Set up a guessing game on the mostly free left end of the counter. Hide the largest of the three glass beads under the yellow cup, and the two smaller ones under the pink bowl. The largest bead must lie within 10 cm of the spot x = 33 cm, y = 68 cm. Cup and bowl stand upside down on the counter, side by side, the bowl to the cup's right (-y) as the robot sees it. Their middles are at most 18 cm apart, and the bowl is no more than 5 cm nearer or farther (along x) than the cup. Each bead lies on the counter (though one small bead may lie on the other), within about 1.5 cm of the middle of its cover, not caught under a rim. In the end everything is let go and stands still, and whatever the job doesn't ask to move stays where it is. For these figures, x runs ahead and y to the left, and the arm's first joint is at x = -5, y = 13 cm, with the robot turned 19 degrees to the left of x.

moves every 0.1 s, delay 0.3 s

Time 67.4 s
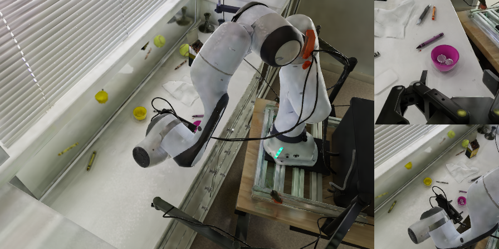C551 R507738429548556568582498443088e551616420

R498495503
R499497502
hold
hold
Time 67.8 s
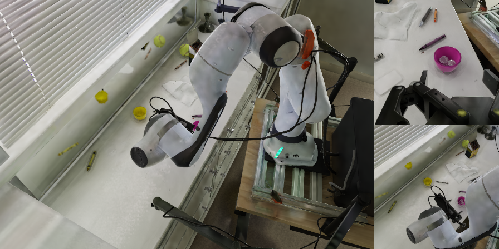C551 R506736429548554569582499443088e551616420

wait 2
R502503503
R504506506
R510512514
R515519520
R519525526
R521529528
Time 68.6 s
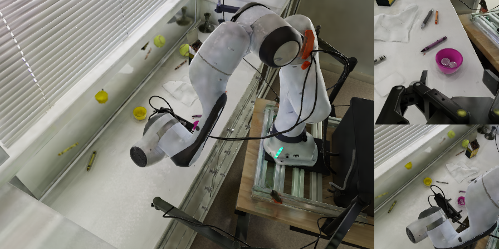C551 R506736431548553569582499443088e551616420

R519528526
R518525523
R513519516
R510514510
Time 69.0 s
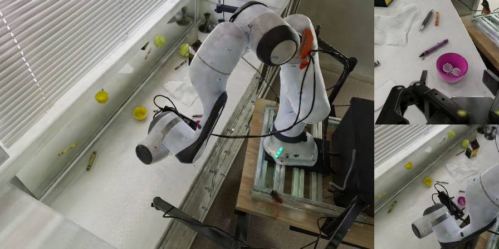C551 R511742438549552570582499443088e550616422

R506510505
R504508502
R503506502
R502506502
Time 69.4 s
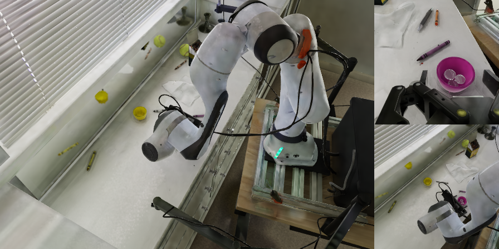C551 R514745442549552570582499443088e550616423

R502506502
R503504502
R502502501
hold
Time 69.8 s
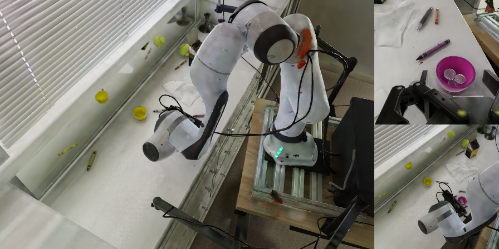C551 R514746442549553569582499443088e550616423

R500497500
R500497500
R500497500
hold
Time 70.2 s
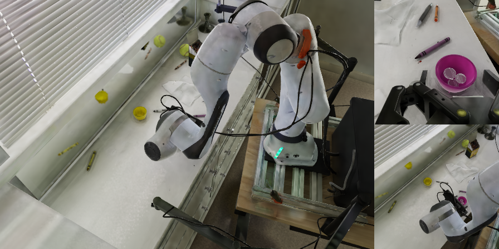C551 R515747442548554569582499443088e550616423

hold
hold
hold
R500501499500500500460
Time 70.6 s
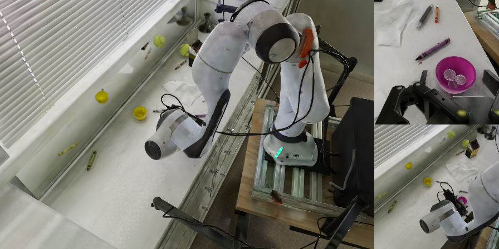C551 R515746443548554569582500443088e551615423

R500501499500500500460
R500501499500500500460
R500501499500500500460
R500501500500500500460
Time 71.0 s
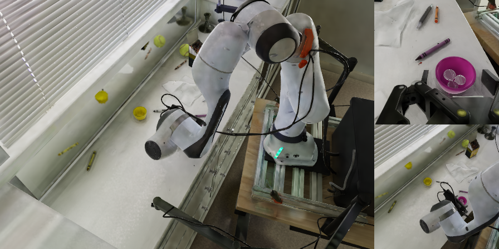C551 R515747443548554569582500443076e551615423

R500501500500500500460
R500501500500500500460
R500501500500500500460
hold
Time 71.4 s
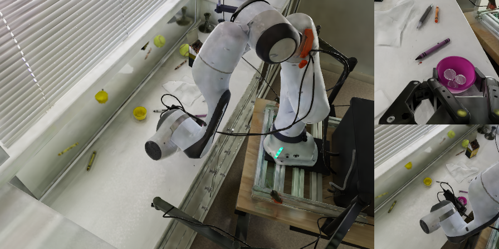C551 R515747442548554569583500444058e551615423

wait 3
R500495500
R500488500
R497473497
R495459495
R482452482496498500490
R470450469493497501490
R454461452484495504490
